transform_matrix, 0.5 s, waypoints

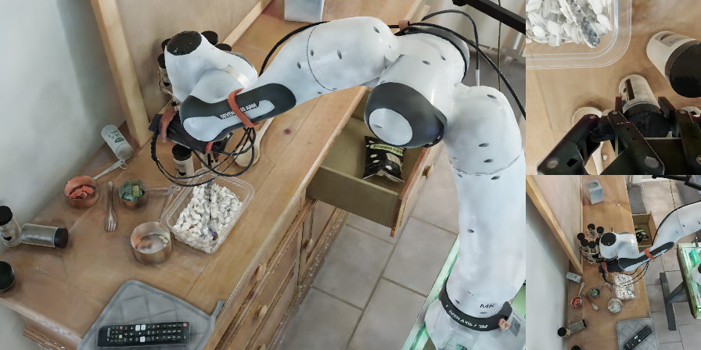R 652 -31 351, 1 -13 -99, 100 5 1, 44. Camera 20 768 1462, 33 -55 -77, -85 -52 0
matrix: -0.049 0.999 0.014 0.652 0.991 0.051 -0.127 -0.031 -0.128 0.008 -0.992 0.351; gripper: 0.044

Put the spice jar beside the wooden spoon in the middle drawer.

matrix: -0.062 0.998 0.007 0.622 0.990 0.063 -0.123 -0.040 -0.123 -0.001 -0.992 0.417; gripper: 0.003
